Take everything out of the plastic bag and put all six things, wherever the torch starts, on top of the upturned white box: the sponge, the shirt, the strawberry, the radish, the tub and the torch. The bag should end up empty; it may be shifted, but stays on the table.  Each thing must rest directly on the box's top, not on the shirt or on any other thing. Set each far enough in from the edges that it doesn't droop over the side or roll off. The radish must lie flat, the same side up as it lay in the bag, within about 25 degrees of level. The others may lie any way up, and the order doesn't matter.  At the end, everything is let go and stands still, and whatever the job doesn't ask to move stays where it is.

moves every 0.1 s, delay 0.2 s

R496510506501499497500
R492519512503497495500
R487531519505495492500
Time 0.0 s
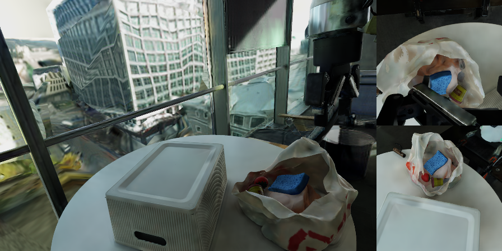C520 R568544346504600492414499448085e630450254

R485539524506494489500
R484540524506495488500
R484539524506495488500
R485534524506496489500
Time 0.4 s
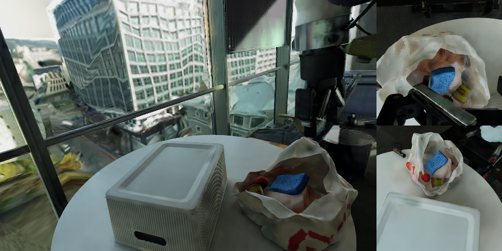C520 R565552350510599496417506444085e625448260

R486528524506496491500
R488522522505497493500
R491516518504498494500
R493512516504499495500
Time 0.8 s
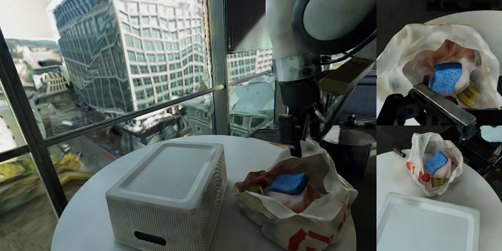C520 R561563355520598502422517440085e617446270

R494509515504499496500
R494508514504499496500
R495507513503499497500
R495507513503499497500
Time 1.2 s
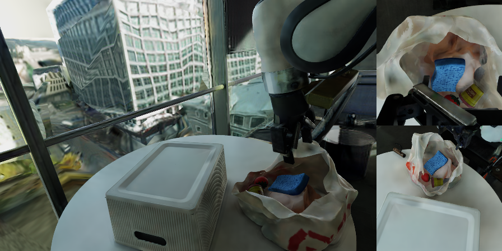C520 R559567357524597504424522439085e613446275

R495507512503500497500
R496507512504500497500
R496505511503500497500
R497503509503500498500
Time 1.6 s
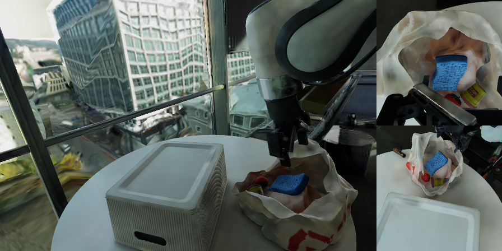C520 R558570359527596506425524438085e610446278

R498501508
R499499507
R499498507
R499498507
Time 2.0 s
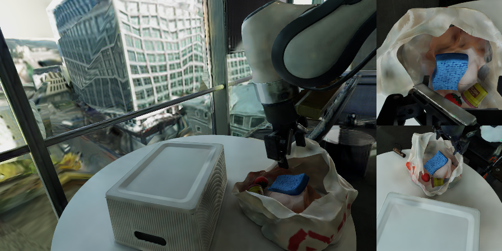C520 R557571360528596506426526438085e609446280

R499499505
R499500503
hold
hold
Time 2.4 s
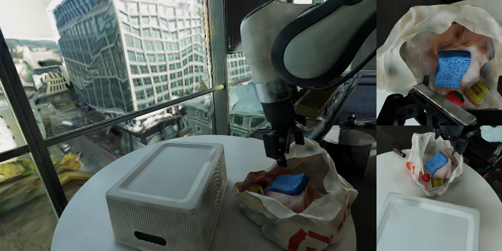C520 R557571361529595508426527439085e609446280

hold
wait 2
R504510501
R507521501
R511534502500499501500
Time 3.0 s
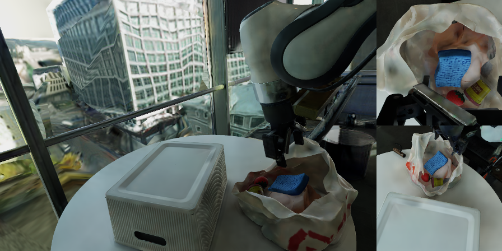C520 R557571362529595508426528439085e608447281

R514541500
R515540499
R514535498500500500500
R512528499
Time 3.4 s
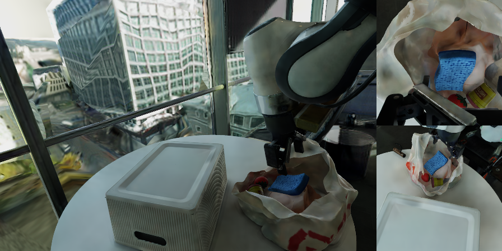C520 R559579363528595509426528438085e606447285

R510522499
R508515499
R508512499
R508511499
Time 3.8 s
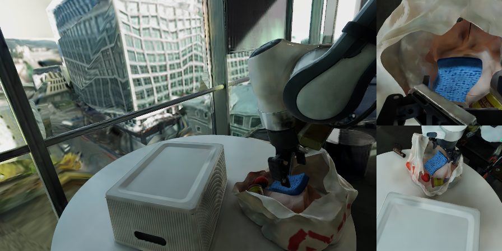C520 R561588363529595509426528438085e604448290

R508511498
R509511498
R509511498
R508510498
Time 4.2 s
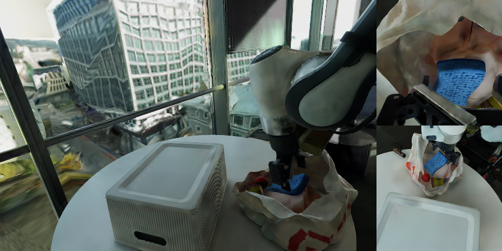C520 R561591364528595509426528438085e603449292

R507507498
R507505498
R506502498
R506501498
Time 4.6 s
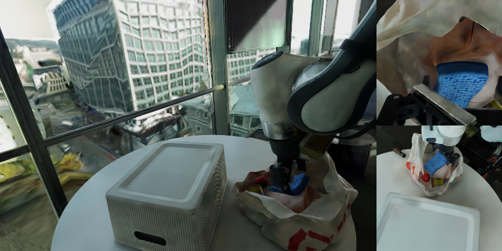C520 R562593364528595509426528438085e602449294

R506501498501500501460
R506501498501500501460
R506500497501500500460
R504499497500500500460
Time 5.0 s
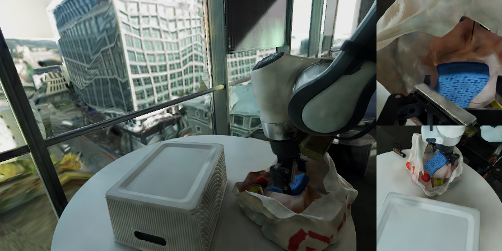C520 R562594364528596509426528438078e602449294

R501497497500500500460
R501497497500500500460
R500497497500500500460
R500497498500500500460
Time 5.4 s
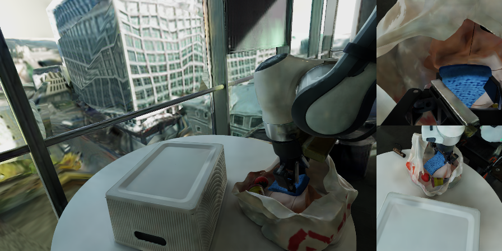C520 R564594364528596509426528438055e602449294

R500498498
hold
hold
hold
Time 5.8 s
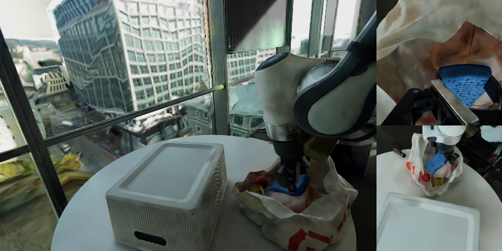C520 R564594363528595510426528438055e603449293

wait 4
R496490500
R493481499
R486466501502504502490
R480453504504507504490
R476446507507511506490
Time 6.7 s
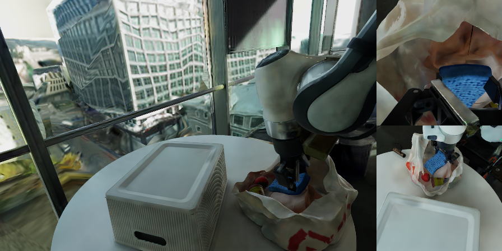C520 R563592363527596510425528439055e604449291

R474444509508514507490
R477452507507513506490
R480460505506512505490
R487476503503508502490
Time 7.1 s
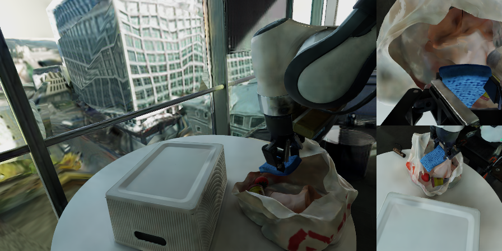C520 R556577366522597515418526450055e608447283

R492488501501505500490
R495496500
R496500500
R497500500
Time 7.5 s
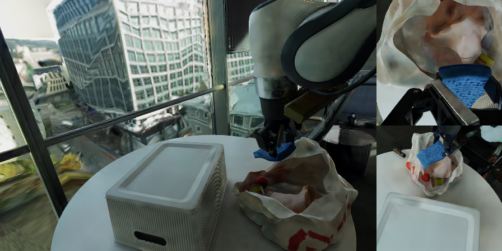C520 R553569367519596518413525457055e610446278

R497500500
R496500501
R497501502
R499502503
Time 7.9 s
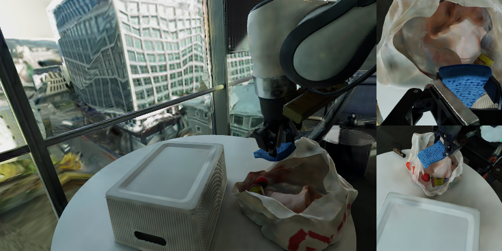C520 R552569366520596518413526458055e610446278

R500503503
R501503502
R500502501
hold
